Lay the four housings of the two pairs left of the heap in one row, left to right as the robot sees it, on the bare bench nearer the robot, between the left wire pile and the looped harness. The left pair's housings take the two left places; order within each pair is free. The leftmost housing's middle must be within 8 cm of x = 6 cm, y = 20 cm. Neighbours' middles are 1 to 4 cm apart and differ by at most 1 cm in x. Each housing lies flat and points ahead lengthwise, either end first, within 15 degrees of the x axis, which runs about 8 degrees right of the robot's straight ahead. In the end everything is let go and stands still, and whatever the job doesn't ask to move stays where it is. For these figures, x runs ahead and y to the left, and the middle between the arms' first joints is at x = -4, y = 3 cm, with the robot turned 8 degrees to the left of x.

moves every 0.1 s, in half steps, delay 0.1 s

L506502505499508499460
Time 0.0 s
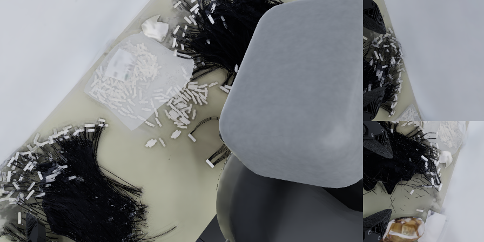C580 R563676378446583516529500596093e629654305 L403676226460557572587499549092e506666177

L515502511499516499460
L533508523494536497460
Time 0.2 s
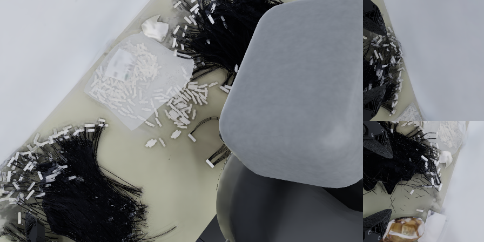C580 R563676378446583516529500596093e629654305 L404676227464557574590499544071e505665175

L547516532490550496465
L558526540486566498480e453454430
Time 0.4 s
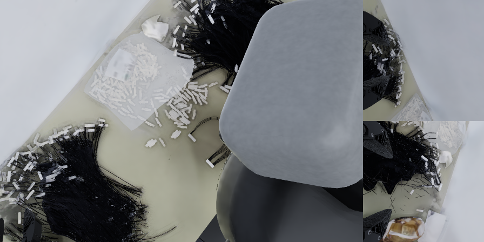C580 R563676378446583516529500596093e629654305 L408676229474559577595500532052e503664172

L570534548484578496489e436444427
L578548548479586499500
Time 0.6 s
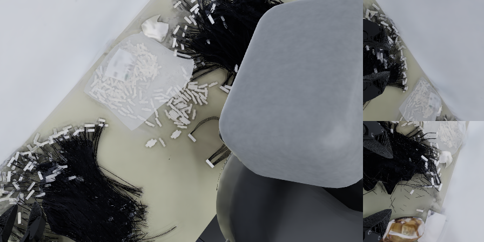C580 R563676378446583516529500596093e629654305 L416679236500563577600500500037e496658165

L584552553479592502500
L586554558482596505500e392436484
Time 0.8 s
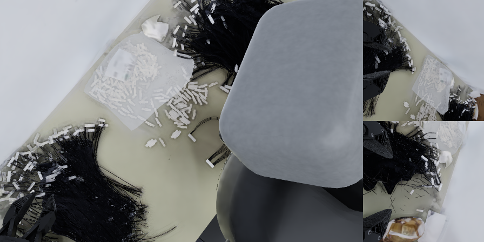C580 R563676378446583516529500596093e629654305 L422683239517568572597501476037e489654162

L584556559483596506500e381434505
L581566553482596511500
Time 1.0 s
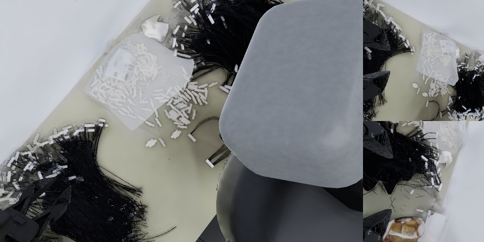C580 R563676378446583516529500596093e629654305 L431688246538572559583501445037e479649161

L586566555485598513500
L584566559489598515500e425502602
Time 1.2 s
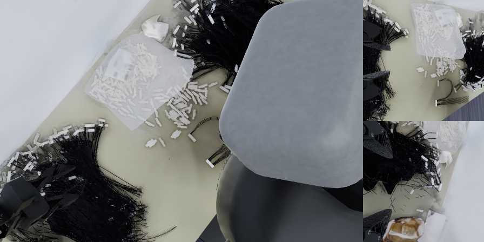C580 R563676378446583516529500596093e629654305 L439694251551577539560500420037e469645166

L583564566494598516500e434502616
L582568562495598517500
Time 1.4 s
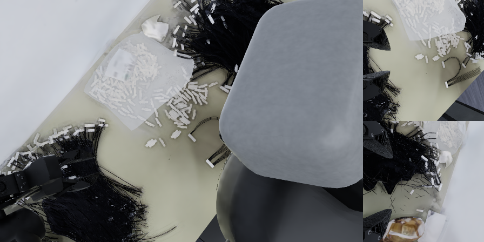C580 R563676378446583516529500596093e629654305 L447701256556581518529501404037e462646177

L583570563498598517500
L577568558502592515500
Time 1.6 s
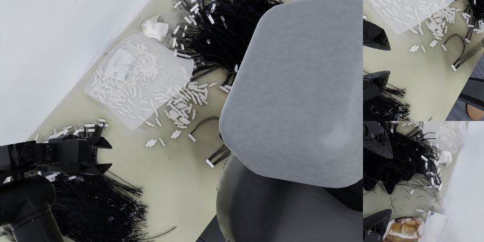C580 R563676378446583516529500596093e629654305 L458710264552585493486501401037e457646192

L571564552503586514500
L560556544503572511500e499496613
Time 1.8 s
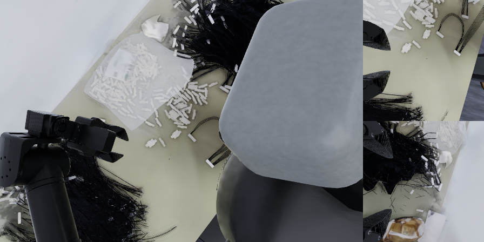C580 R563676378446583516529500596093e629654305 L463715268546587483464501407037e455646202

L553546540503562511500
L532532527503542508500
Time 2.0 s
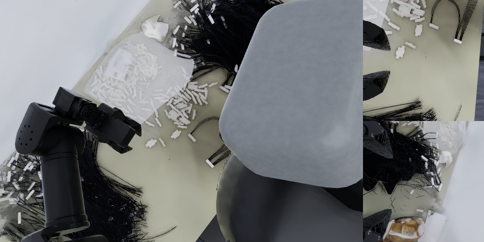C580 R563676378446583516529500596093e629654305 L468720272537589474442500419037e456646212

L526520519503526503500
L509510508500510500500e491484522
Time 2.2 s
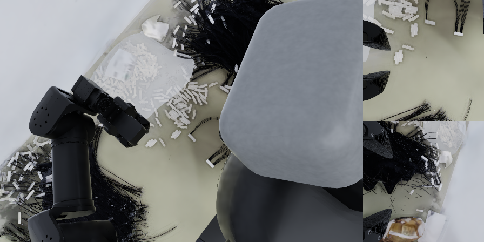C580 R563676378446583516529500596093e629654305 L472723275530591470430499428037e457646219

L506504505e488482510
L493500499
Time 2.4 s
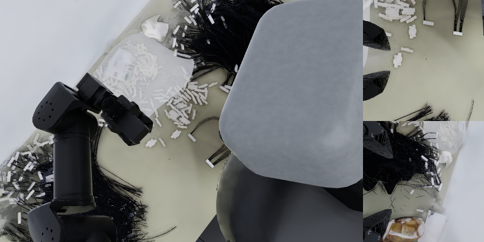C580 R563676378446583516529500596093e629654305 L473724276530591470429500429037e456645221

L497502497
hold
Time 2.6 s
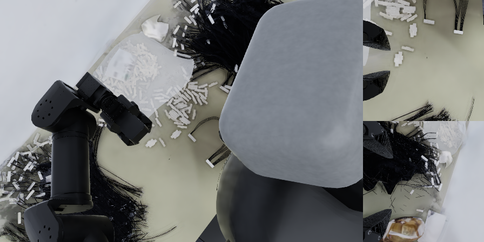C580 R563676378446583516529500596093e629654305 L473724275530590470429500429037e456645221

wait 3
L503508497
L507516493
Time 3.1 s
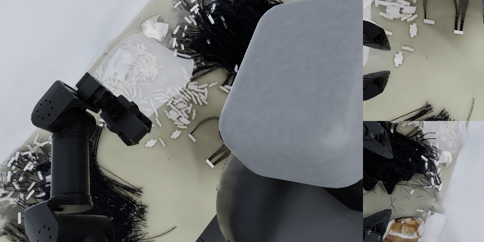C580 R563676378446583516529500596093e629654305 L473724275530591470430500429037e456645221

L514528485
L518538484e493492493
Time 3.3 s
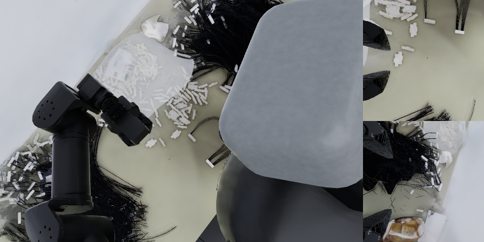C580 R563676378446583516529500596093e629654305 L473727274530591470430500429037e456645220

L515538487e489488500
L499532486
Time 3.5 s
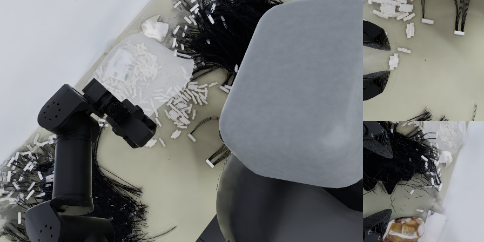C580 R563676378446583516529500596093e629654305 L476730273531590471430501429037e455644220

L500522492
L504514498
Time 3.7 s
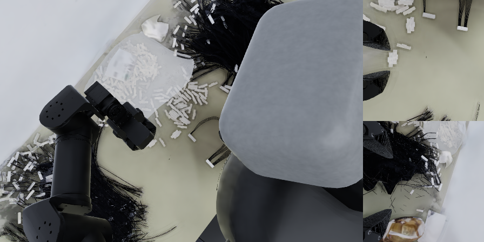C580 R563676378446583516529500596093e629654305 L475732273530591470430500429037e455644221

L506508500500500500483
L506504500500500500483e494494500
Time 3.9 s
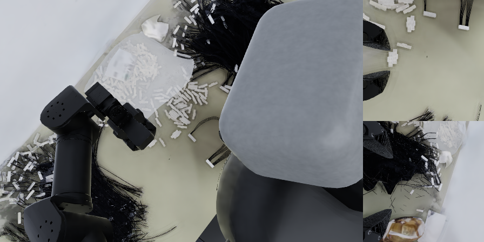C580 R563676378446583516529500596093e629654305 L475734272530591470430499429034e455644221

L506502500500500500486e494492500
L499500499500500500493
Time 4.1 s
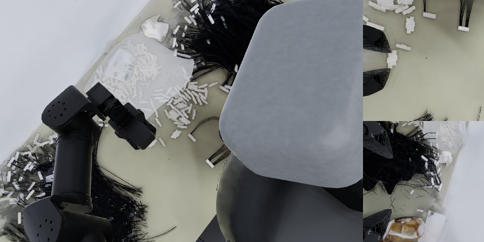C580 R563676378446583516529500596093e629654305 L476734273530591470430500428028e455644221

L500500497500500500492
L499500499500500500492
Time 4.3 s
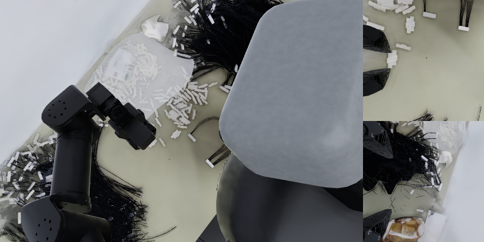C580 R563676378446583516529500596093e629654305 L475734273530591470430500428028e455643221

L501492499
L500484500
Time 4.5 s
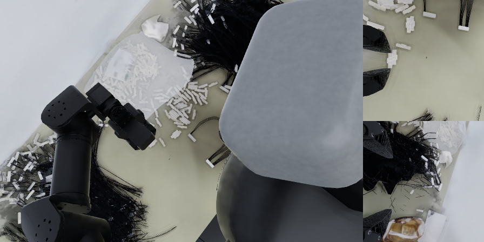C580 R563676378446583516529500596093e629654305 L476733272530591470430500428028e455643221

L500476500
L497470500
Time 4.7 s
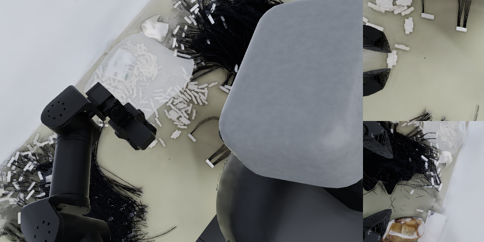C580 R563676378446583516529500596093e629654305 L476732272531590470430500428028e454643220

L496480502e484482496
L496492502e489484500
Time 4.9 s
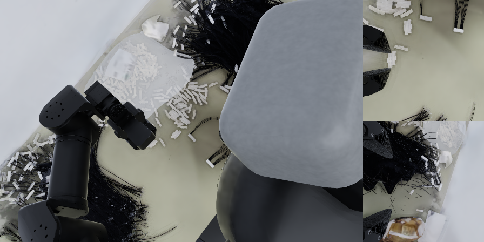C580 R563676378446583516529500596093e629654305 L476729272531590470430500428028e453642219

hold
hold
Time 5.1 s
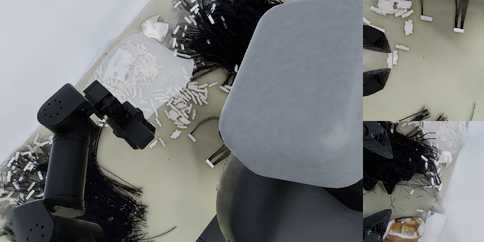C580 R563676378446583516529500596093e629654305 L475729272530591470430500429028e452641219

hold
hold
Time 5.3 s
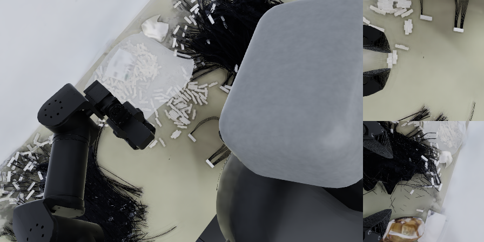C580 R563676378446583516529500596093e629654305 L475729272530591470430500429028e452641219

L505494491500486500490
L511488480500472500490
L521492454500446500490
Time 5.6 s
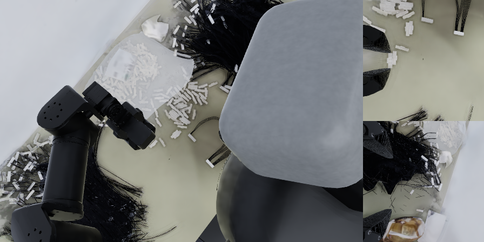C580 R563676378446583516529500596093e629654305 L476728271533591473438499422028e451641212

L530498441501426499490
L534500422500416500490
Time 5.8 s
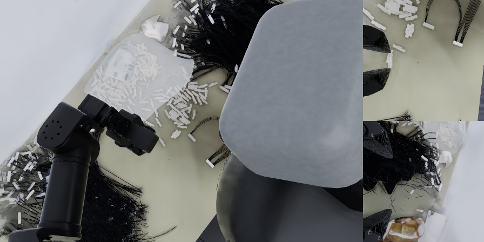C580 R563676378446583516529500596093e629654305 L478727268537591481454500411028e450640203

L536498419500410500490
L539496416500408497490
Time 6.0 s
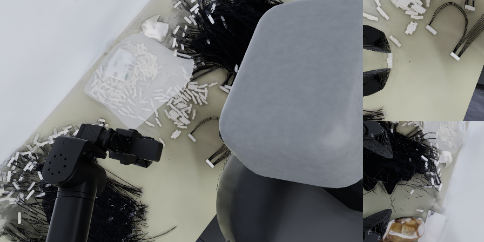C580 R563676378446583516529500596093e629654305 L482728260541591498494500400028e453637181

L541498415500408497490
L539502416499414499490
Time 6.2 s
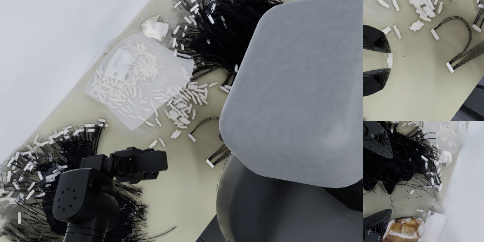C580 R563676378446583516529500596093e629654305 L484728254541591509520501402028e455632170

L539506419497420497490
L530514438496442499490
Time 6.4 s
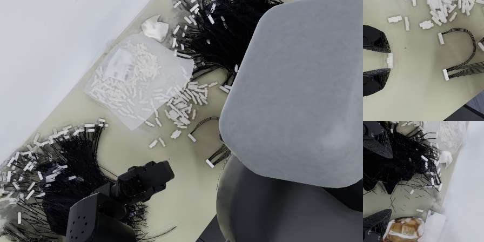C580 R563676378446583516529500596093e629654305 L487728247537590522549501413028e458625160

L522518455496462499490
L513518480499482499490
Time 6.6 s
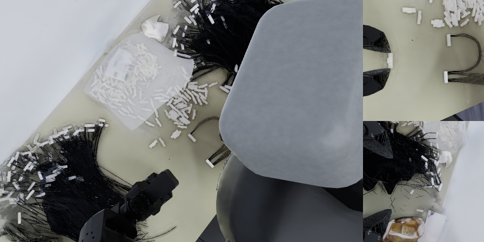C580 R563676378446583516529500596093e629654305 L490730241531591529567500426028e460621155

L505520488
L501516499
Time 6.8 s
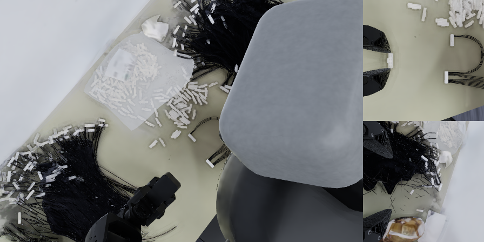C580 R563676378446583516529500596093e629654305 L490731240531591529569500427028e460621154

L504512501e511514497
L504506501e510510495
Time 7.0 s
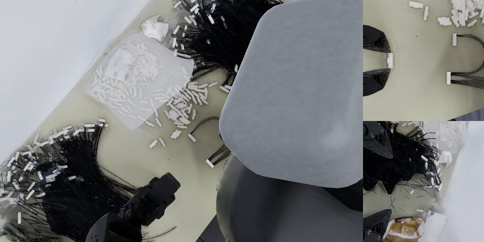C580 R563676378446583516529500596093e629654305 L490733240530591529569500427028e461622154

L506502500
hold
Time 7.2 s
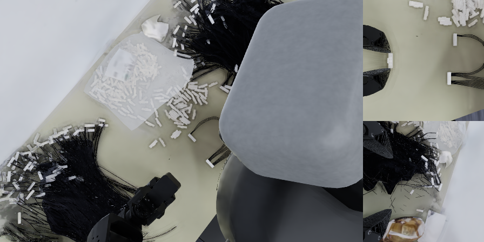C580 R563676378446583516529500596093e629654305 L490733240530591529569500427028e462622154

hold
hold
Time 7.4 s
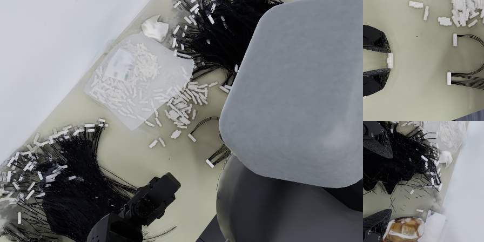C580 R563676378446583516529500596093e629654305 L490733240530591529569500427028e462622154

hold
L500500500500500500514
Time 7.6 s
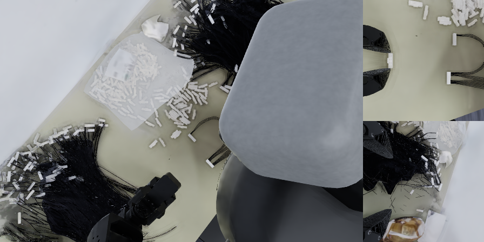C580 R563676378446583516529500596093e629654305 L490733240531591529569500427028e462623154

L500500500500500500509
L500490500500500500507
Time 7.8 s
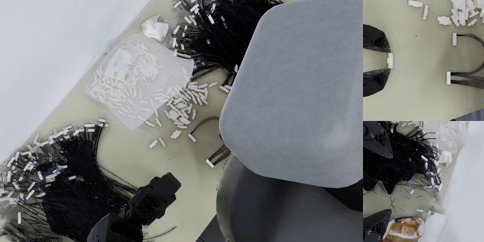C580 R563676378446583516529500596093e629654305 L490733240531591529569500427032e462623154

L500478500
L488470519500498500485
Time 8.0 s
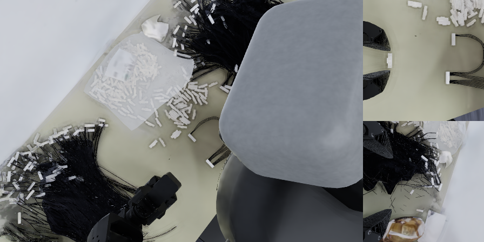C580 R563676378446583516529500596093e629654305 L491731240531591529569499427036e461622154

L476468541501498501485
L462470576503498503488
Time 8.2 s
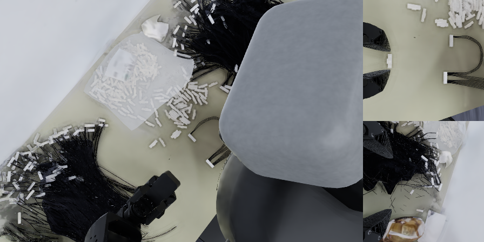C580 R563676378446583516529500596093e629654305 L490729242531591528569499428029e461622155

L456476598501498501495
L446486611
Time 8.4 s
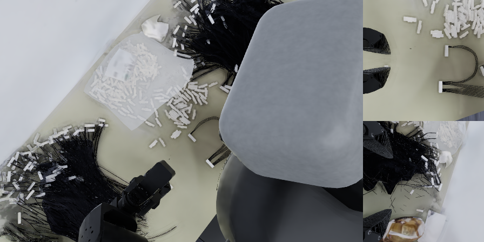C580 R563676378446583516529500596093e629654305 L486727249531591528569499428022e460626158

L445494610
L457502588
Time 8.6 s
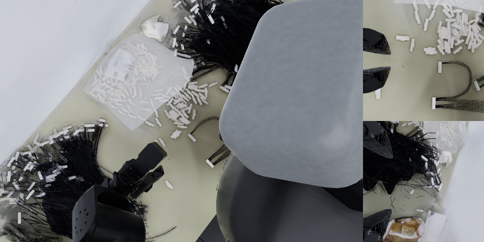C580 R563676378446583516529500596093e629654305 L481726259531591528570499428021e459633164

L469506566503498500500e503544549
L484506532e505526524
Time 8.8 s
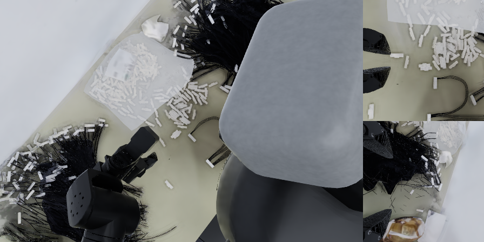C580 R563676378446583516529500596093e629654305 L477726268530591529570500428021e459638170

L493502513
hold
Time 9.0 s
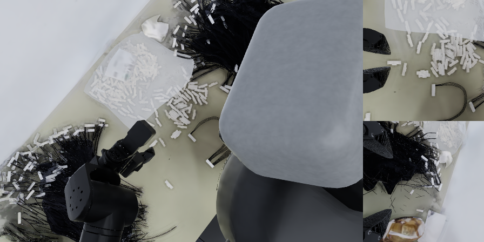C580 R563676378446583516529500596093e629654305 L476727270530591530570500429021e459640172

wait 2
L507510504
L516520506500498500500
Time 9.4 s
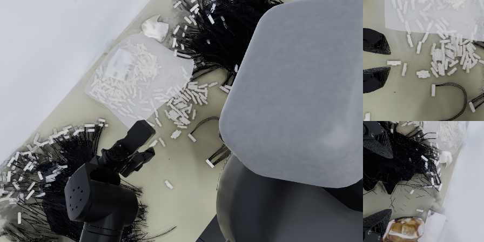C580 R563676378446583516529500596093e629654305 L476727271530590530570500429021e460641172

L517530505
L514534502
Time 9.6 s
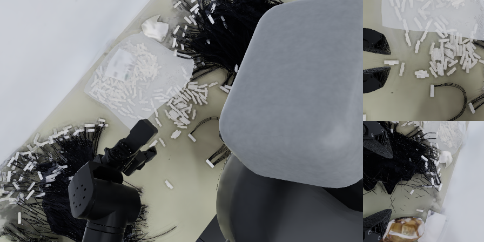C580 R563676378446583516529500596093e629654305 L478730271530590530571500429021e461642173

L507526501
L504518501
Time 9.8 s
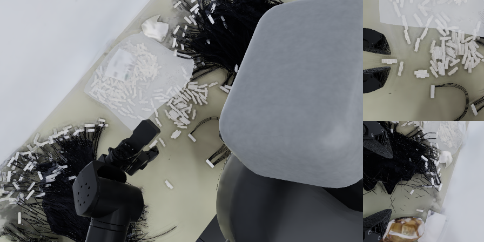C580 R563676378446583516529500596093e629654305 L479732271530590530571500429021e461643174

L499510501499498501478
L499504501499498501478
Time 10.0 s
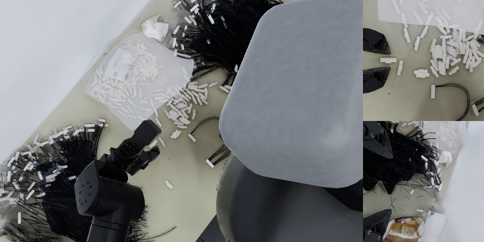C580 R563676378446583516529500596093e629654305 L479733271530591530571500429018e461644174

L500500503500500500485
L499500501501500501494
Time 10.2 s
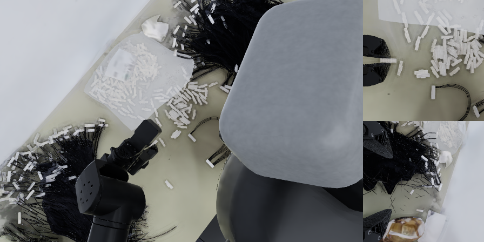C580 R563676378446583516529500596093e629654305 L479734272530591530571499430006e462644174

L500500500501500501494
L500500500500500500494
